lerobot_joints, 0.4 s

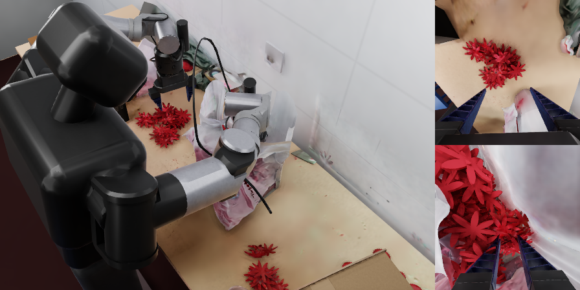R joints -82 -13 68 -42 -71 63 -117, 505 25 85, 20 22 -96, 95 -28 14, 38. L joints -62 68 -61 -77 87 75 -13, 421 333 122, 1 0 -100, 98 -19 1, 102. Camera -114 -619 1141, 40 52 -75, 80 -61 0
{"right_j1.pos": -82.1, "right_j2.pos": -12.8, "right_j3.pos": 67.6, "right_j4.pos": -41.7, "right_j5.pos": -71.5, "right_j6.pos": 63.3, "right_j7.pos": -117.2, "right_grip.pos": 37, "left_j1.pos": -61.9, "left_j2.pos": 67.6, "left_j3.pos": -61.2, "left_j4.pos": -76.9, "left_j5.pos": 86.8, "left_j6.pos": 75.2, "left_j7.pos": -13.4, "left_grip.pos": 99}

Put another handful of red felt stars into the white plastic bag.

{"right_j1.pos": -82.3, "right_j2.pos": -11.7, "right_j3.pos": 67.4, "right_j4.pos": -39.5, "right_j5.pos": -71.9, "right_j6.pos": 63.0, "right_j7.pos": -118.3, "right_grip.pos": 0, "left_j1.pos": -61.6, "left_j2.pos": 67.7, "left_j3.pos": -61.2, "left_j4.pos": -76.1, "left_j5.pos": 87.0, "left_j6.pos": 75.0, "left_j7.pos": -12.8, "left_grip.pos": 100}
